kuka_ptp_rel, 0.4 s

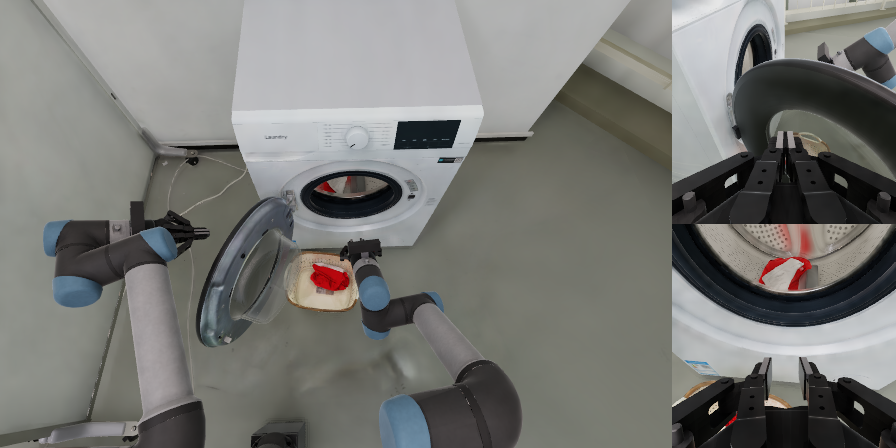R joints -171 -68 121 -192 -92 3, 618 -25 430, 74 8 -66, 9 -100 -1, 25. L joints -158 -74 78 -82 -149 104, 567 390 673, 22 -84 -50, -97 -25 0, 1. Camera 224 58 1468, 41 -1 -91, -4 -100 0

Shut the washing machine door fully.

R: PTP_REL {A1 -4.76, A2 10.28, A3 -0.38, A4 -14.13, A5 8.56, A6 11.95}
L: GRIP(0.4)
